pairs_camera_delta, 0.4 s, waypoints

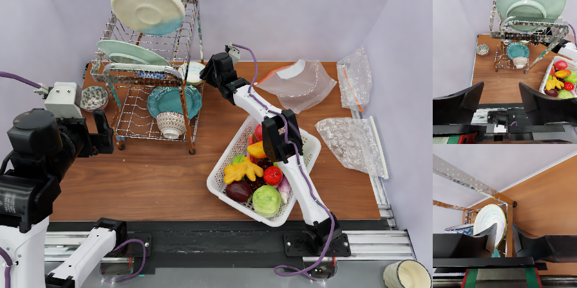R -38 -275 1152, -30 -53 80, 79 33 52, 37. L -288 -33 665, 0 -58 81, 100 1 1, 86. Camera 954, 1 -49 -87

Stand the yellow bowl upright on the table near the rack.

R: position x=+0 y=+0 z=+0 rotation rx=+0.0 ry=+0.0 rz=+0.1 grip=-37 | L: position x=+0 y=+0 z=+0
